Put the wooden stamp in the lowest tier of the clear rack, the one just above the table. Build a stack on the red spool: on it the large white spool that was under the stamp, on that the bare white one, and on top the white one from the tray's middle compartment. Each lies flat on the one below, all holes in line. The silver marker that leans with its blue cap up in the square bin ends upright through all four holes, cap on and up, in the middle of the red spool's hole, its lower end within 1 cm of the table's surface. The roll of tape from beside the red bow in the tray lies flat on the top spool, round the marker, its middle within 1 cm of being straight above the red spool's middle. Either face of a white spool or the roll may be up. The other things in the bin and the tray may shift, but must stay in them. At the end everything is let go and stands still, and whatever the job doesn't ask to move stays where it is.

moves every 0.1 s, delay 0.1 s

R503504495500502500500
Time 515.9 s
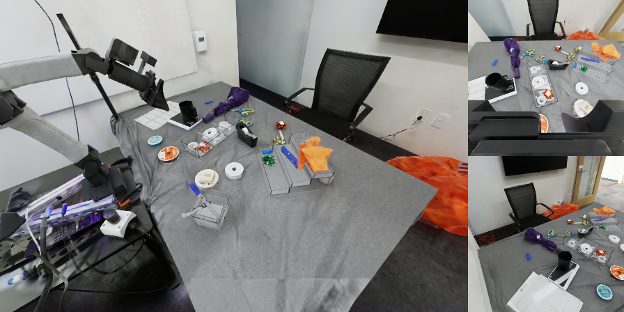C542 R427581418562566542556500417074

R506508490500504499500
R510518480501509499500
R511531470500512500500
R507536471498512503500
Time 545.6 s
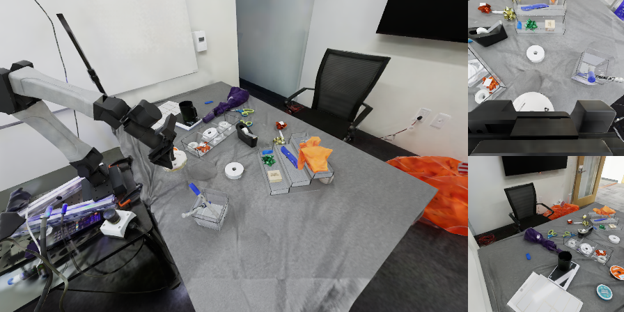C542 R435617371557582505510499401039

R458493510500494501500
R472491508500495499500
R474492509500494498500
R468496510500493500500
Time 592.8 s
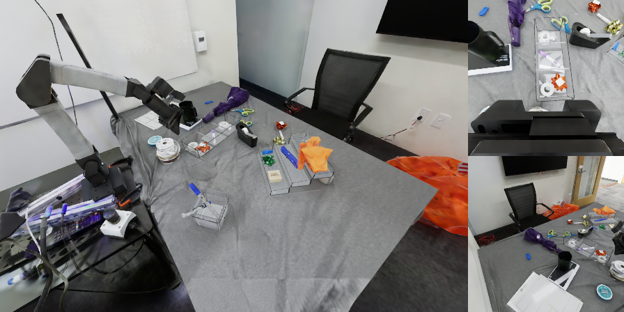C542 R428619425535586537574498433025

R507510505497495503500
R506510504498496503500
R504510503498496503500
R504509502499497503500
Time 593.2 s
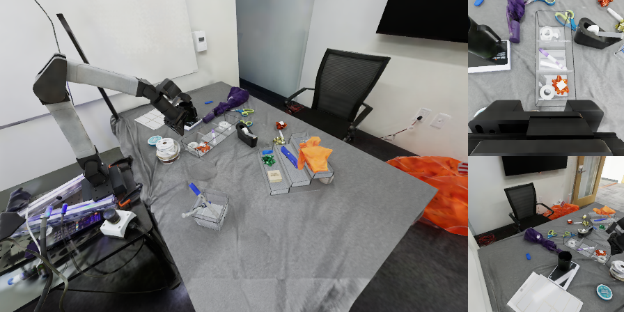C542 R430623427531589535577498436026

R503507501499498503500
R503506500
R503507500
R504508500
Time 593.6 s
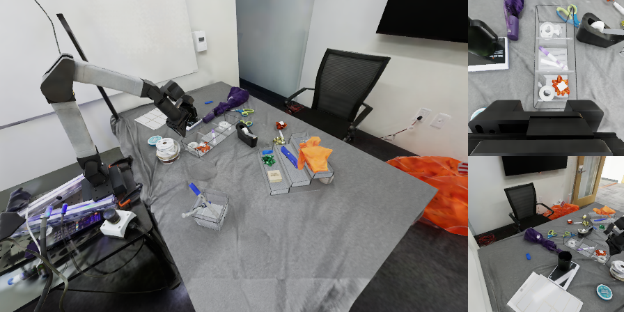C542 R431625427528590533578499437026

R503506500
R503503501
R502501502
R502500502
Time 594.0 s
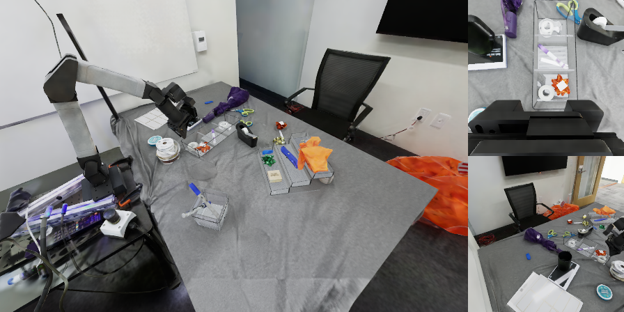C542 R432627426527591532578499437026

R502501502
R502500502
hold
hold
hold
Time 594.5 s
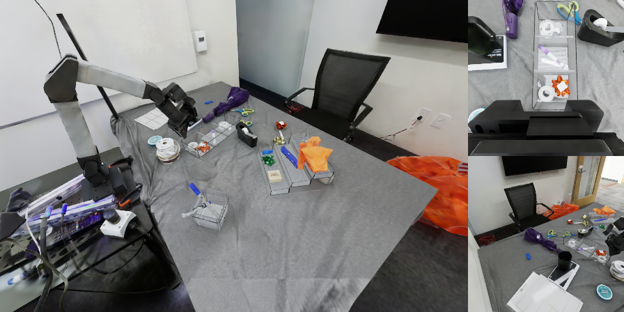C542 R432627427527590534578500438026

hold
hold
hold
R503504501
R506507502
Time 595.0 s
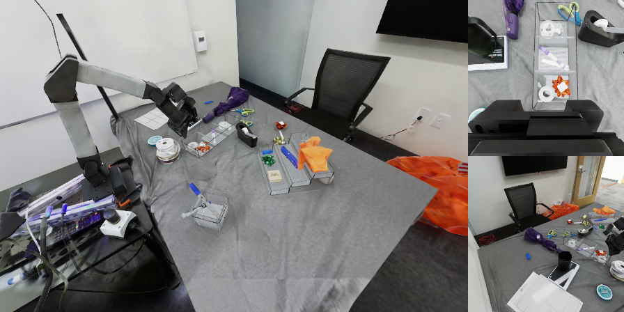C542 R432627427527590534578500438026

R512515504500501499500
R516521506501501498500
R519526507501501498500
R517526505500502499500
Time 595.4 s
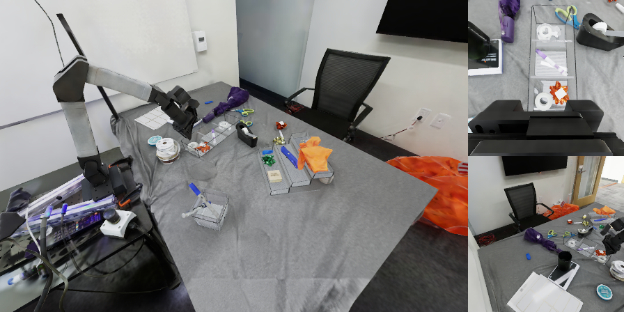C542 R437632430530588536578499437026

R512519503
R508516502
R508514502
R506513501
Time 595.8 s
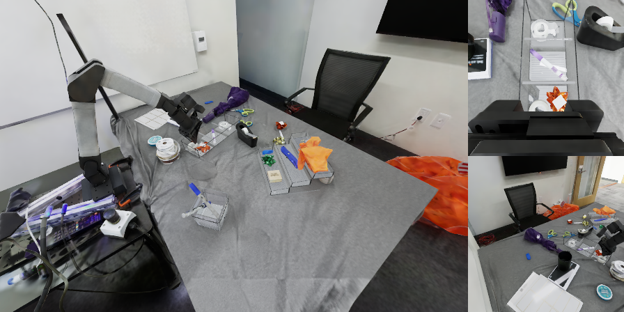C542 R442639431531588536577499436026

R501513498
R499512497498501502500
R497511496498501503500
R495512496498500503500
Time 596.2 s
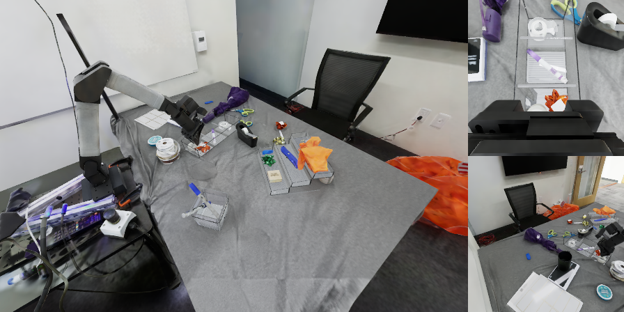C542 R443643432531588536577499436026

R495511496498500503500
R495509497498500503500
R495509497498500503500
R496507497
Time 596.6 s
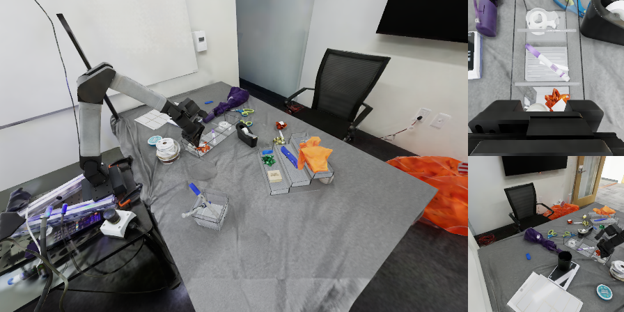C542 R443645431529589534577500436026

R495507496
R495507496
R495507496498500502500
R495507496
R495507496498500502500
R495507496498501502500
R495507496
R495507496
R495507496
R496504497
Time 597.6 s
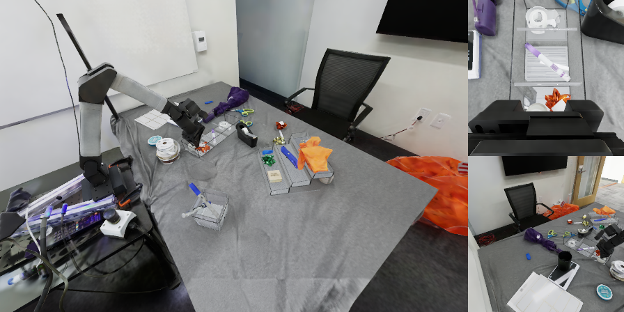C542 R442647431528590534577500436026

R498497498
R499496500
R499496500
R500495501
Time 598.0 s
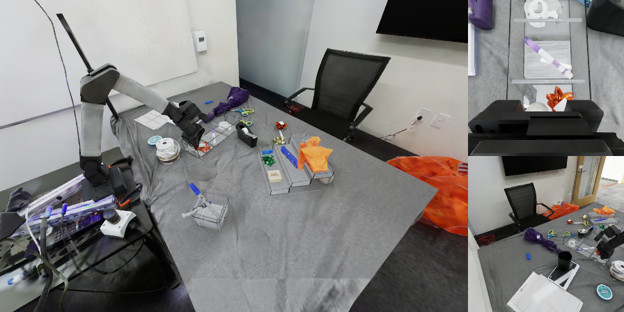C542 R441648430526591533577501436026

R501494501
R502494501
R501494501
R501494501
R502494501
R502495501
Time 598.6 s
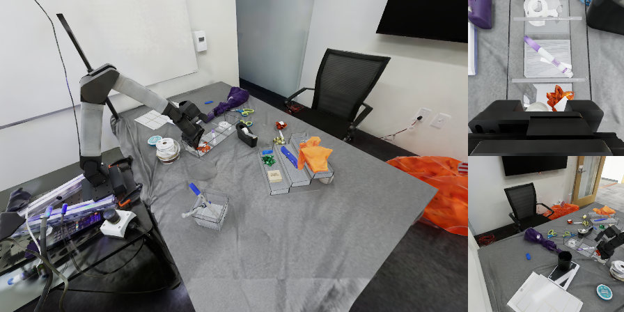C542 R441648430526591533577501436026

R502497501
R501498501
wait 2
R501499501500499500495
R501499501500499500495
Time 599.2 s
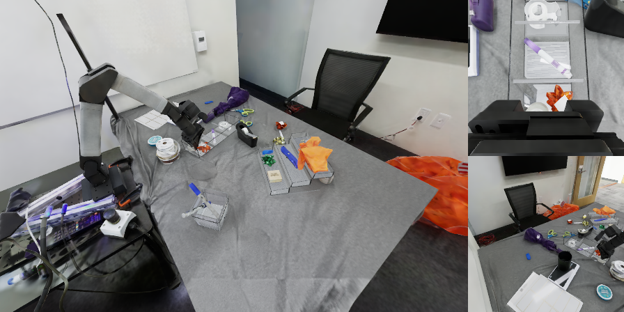C542 R441647430527590533577501436024

R501499501500499500493
R502499502500500499493
R502499502500500499495
R502499501501500499494
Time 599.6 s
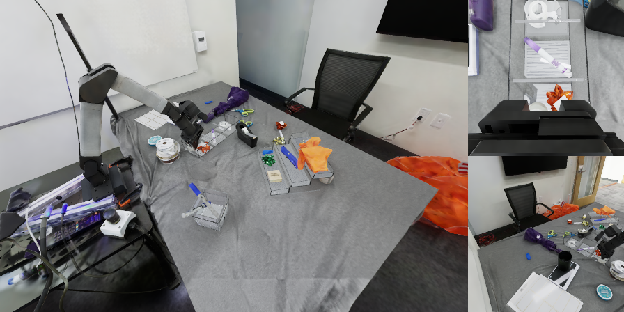C542 R441647430527591533577501436016

R502499501501500500495
R502499501501500500495
R502497502501500499507
R503496502
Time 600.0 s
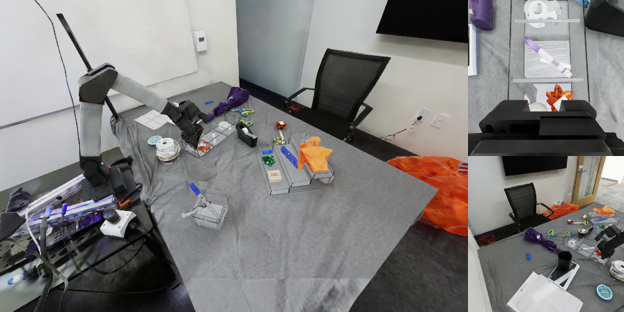C542 R441647430527591533577501436015

R504491503501500497500
R506486504502500496500
R507480504503500495500
R508478505504500495500
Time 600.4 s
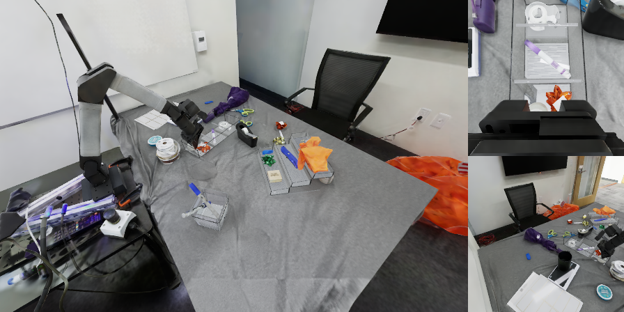C542 R442645430528590534577500436015

R508475505504500494500
R508474505505500494500
R508470505505500493500
R507469505505500493500
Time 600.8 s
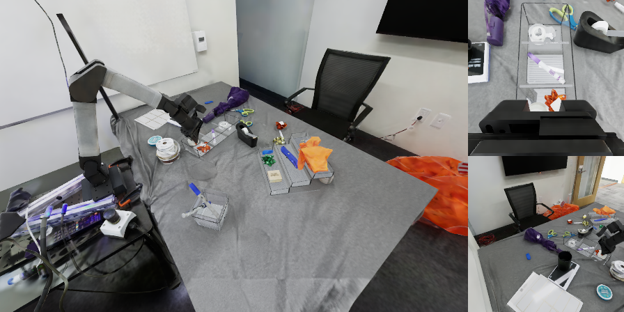C542 R444638432534586537577498436015

R507466505505500492500
R506466504505500492500
R503464502505500492500
R500463500505500493500
